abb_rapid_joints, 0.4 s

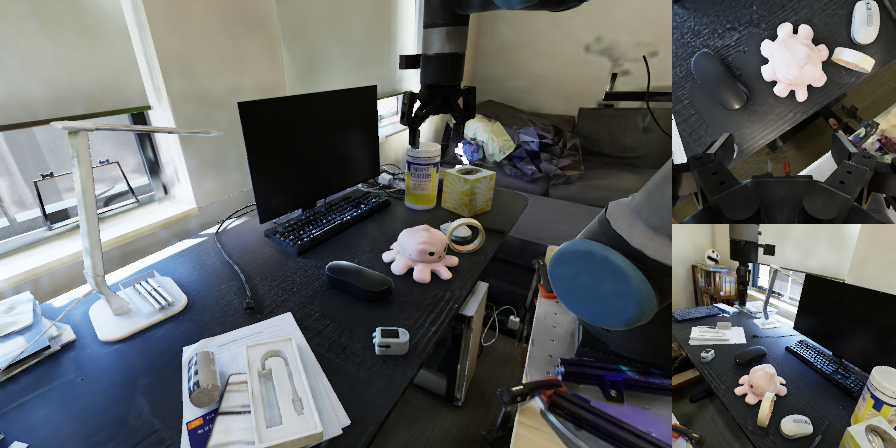R joints -208 -111 117 -97 -90 12, 362 -43 327, 1 0 -100, -64 -77 0, 85. Camera 157 626 489, 50 -75 -44, -84 -54 -5
MoveAbsJ [-208.1,-110.9,117.0,-96.5,-90.2,12.0], vmax, fine, tool0;
g_MoveTo 85.0;

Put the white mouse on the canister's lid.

MoveAbsJ [-221.8,-92.9,121.5,-118.5,-90.0,-5.3], vmax, fine, tool0;
